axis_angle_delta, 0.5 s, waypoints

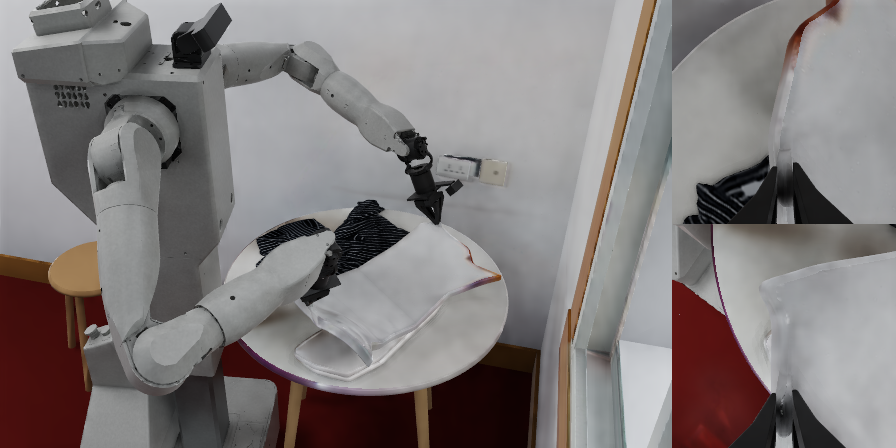R 357 -149 200, -22 27 -94, 81 59 -2, 9. L 660 212 208, 37 -23 -90, -49 -87 2, 9. Camera 554 -1477 1336, -8 82 -56, 100 10 0

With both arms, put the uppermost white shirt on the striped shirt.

right position: -6.9 19.9 1.6; rotation: 0.47 -0.72 -0.51 1.1; gripper: 0.0
left position: -6.1 20.0 1.1; rotation: 0.86 -0.08 -0.51 0.9; gripper: 0.0
